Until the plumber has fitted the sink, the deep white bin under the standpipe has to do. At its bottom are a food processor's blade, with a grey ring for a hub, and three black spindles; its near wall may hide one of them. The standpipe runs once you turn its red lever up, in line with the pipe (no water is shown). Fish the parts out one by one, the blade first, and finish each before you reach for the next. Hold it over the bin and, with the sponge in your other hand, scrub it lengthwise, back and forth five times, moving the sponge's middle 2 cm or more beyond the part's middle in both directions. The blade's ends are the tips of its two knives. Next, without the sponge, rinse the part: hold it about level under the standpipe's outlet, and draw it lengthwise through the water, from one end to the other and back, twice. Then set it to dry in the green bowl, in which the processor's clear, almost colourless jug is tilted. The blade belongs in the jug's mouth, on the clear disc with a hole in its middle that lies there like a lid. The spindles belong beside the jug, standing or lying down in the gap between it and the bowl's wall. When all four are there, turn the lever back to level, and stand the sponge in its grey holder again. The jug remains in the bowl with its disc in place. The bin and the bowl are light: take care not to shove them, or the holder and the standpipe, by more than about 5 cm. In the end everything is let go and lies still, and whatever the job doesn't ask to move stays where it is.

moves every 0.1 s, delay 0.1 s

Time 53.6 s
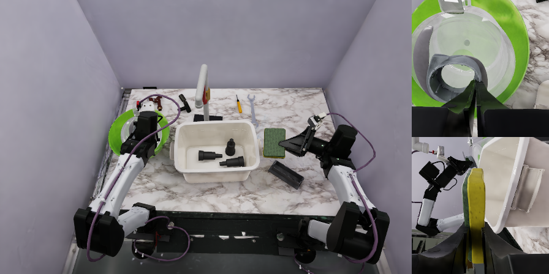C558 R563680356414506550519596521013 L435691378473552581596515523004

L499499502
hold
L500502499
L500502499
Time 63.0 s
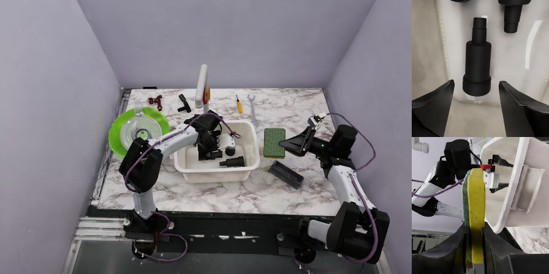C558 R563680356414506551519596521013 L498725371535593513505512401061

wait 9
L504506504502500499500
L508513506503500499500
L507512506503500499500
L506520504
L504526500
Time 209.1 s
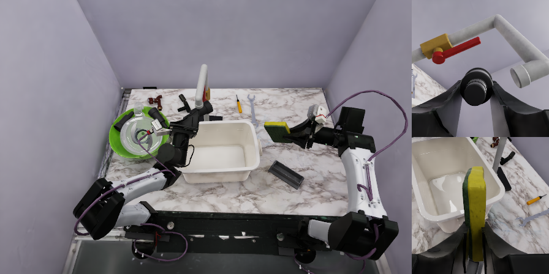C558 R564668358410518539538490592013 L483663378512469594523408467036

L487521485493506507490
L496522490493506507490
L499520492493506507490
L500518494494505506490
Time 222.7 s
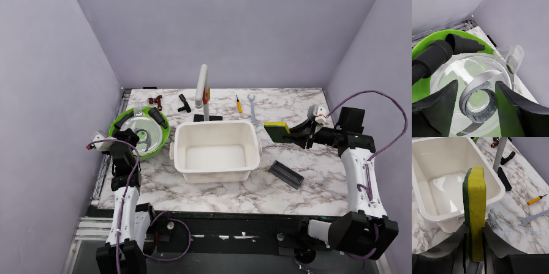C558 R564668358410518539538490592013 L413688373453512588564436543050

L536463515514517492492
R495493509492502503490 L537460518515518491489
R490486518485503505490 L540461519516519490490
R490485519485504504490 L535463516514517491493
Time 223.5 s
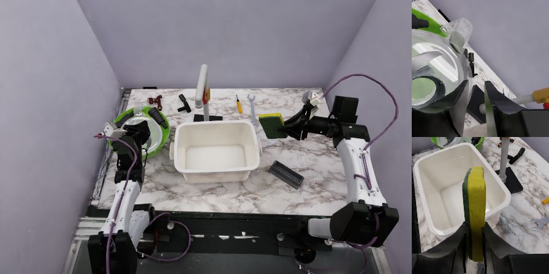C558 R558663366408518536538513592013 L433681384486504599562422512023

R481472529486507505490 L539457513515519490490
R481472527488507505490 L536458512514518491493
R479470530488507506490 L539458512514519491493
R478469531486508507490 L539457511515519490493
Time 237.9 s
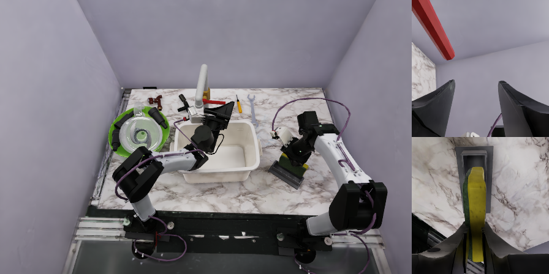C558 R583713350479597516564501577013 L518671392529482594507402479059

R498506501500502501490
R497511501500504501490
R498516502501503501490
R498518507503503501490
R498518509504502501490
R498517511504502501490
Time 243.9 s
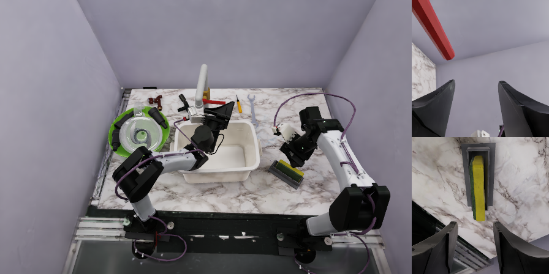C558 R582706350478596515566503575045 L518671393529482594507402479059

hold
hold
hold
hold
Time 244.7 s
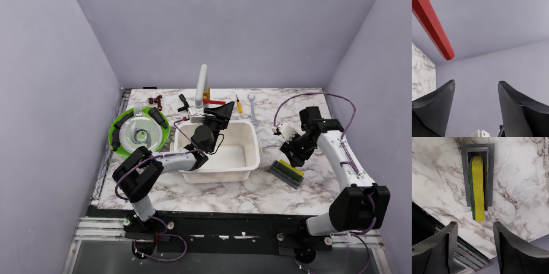C558 R582706350479596516566502575045 L518671393529482594507402479059

done
